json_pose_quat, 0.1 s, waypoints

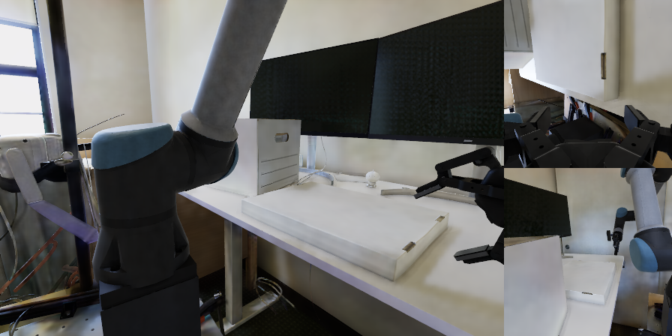R 344 -301 110, -7 79 -61, 6 -61 -79, 85. Camera -57 -426 252, 54 82 -19, 84 -55 0
{"arm": {"position": [0.344, -0.301, 0.110], "rotation": [0.439, -0.897, -0.041, 0.017], "gripper": 0.085}}

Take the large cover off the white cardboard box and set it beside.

{"arm": {"position": [0.345, -0.300, 0.109], "rotation": [0.441, -0.896, -0.041, 0.017]}}
